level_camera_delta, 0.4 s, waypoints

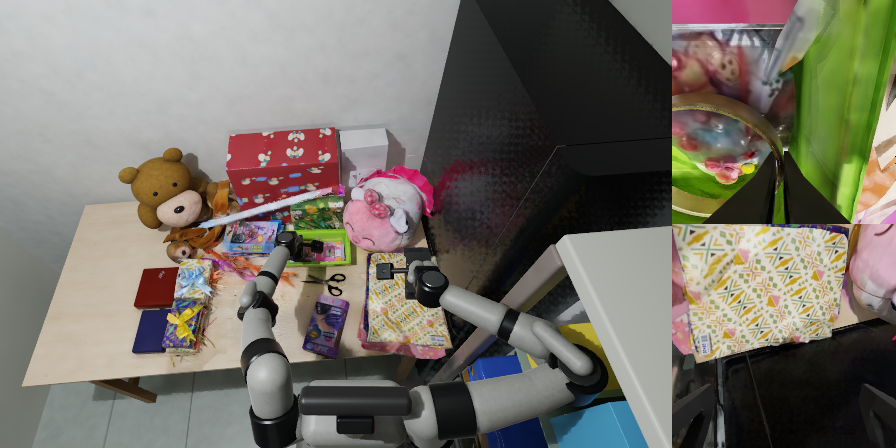R 193 968 462, 2 95 31, 2 -31 95, 89. L -184 1255 676, -1 100 0, -1 0 -100, 5. Camera 1296, -2 83 55, 100 3 0

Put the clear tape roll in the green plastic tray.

R502498502500500500500 L500502502501500500511
